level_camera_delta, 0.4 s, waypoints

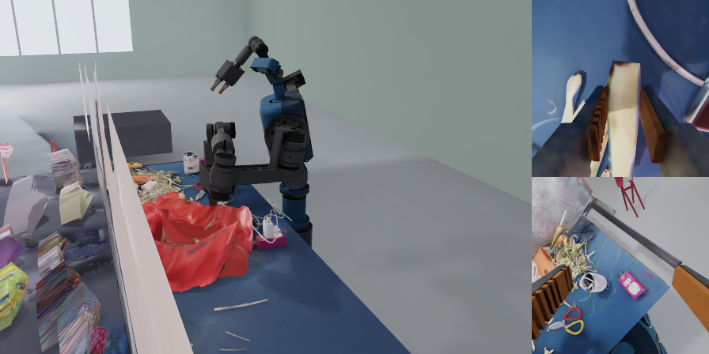R -238 464 2510, -63 77 -1, 42 36 84, 68. L -199 770 1789, 1 100 1, 50 0 -87, 19. Base. Head 30 58. Camera 822, 0 34 94, 100 0 0

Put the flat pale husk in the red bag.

R500500500500500500500 L502410517500492500497 B500500500 E499500
